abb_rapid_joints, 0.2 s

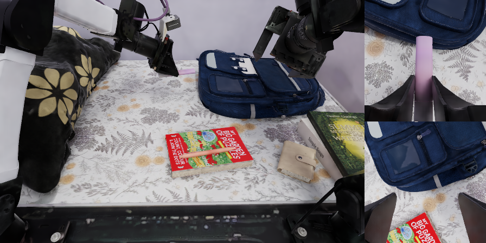R joints 20 63 50 -25 24 38, 324 -239 204, 82 -14 -55, -34 -90 -29, 87. L joints -20 127 96 -11 48 29, 474 8 110, 21 -86 -46, -97 -25 4, 23. Camera -168 2 437, 76 -2 -65, -2 -100 1
T_ROB_R: MoveAbsJ [19.9,63.3,50.4,-24.8,23.9,37.7], vmax, fine, tool0;
T_ROB_R: g_MoveTo 86.8;
T_ROB_L: MoveAbsJ [-20.3,127.1,95.8,-10.5,48.4,29.4], vmax, fine, tool0;
T_ROB_L: g_MoveTo 23.2;

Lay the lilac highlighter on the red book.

T_ROB_L: MoveAbsJ [-22.5,118.3,85.5,-5.0,46.4,26.8], vmax, fine, tool0;
T_ROB_L: g_MoveTo 0.0;
